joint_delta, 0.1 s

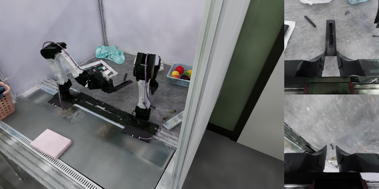R joints 10 91 62 -62 -15 -42, 232 -246 74, -5 25 -97, 78 -60 -19, 31. L joints -79 84 27 20 -49 -33, 177 17 65, 85 -36 -39, -37 -93 6, 44. Camera -712 -644 902, 70 33 -64, 43 -90 0

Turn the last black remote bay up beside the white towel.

R551489447494599477501 L490569476566466505456
